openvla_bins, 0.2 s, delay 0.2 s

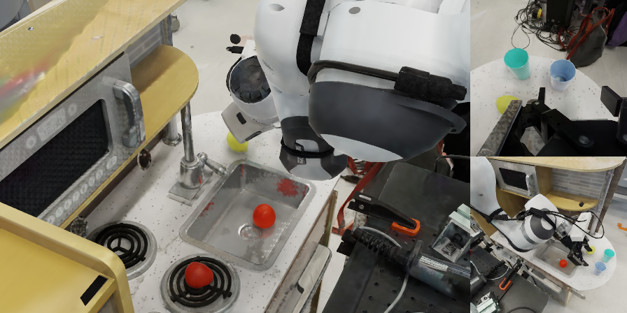R 107 -75 1146, 25 9 96, 94 20 -26, 76. Camera 816, 0 -75 -66

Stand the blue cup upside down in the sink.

128 128 128 127 128 129 221
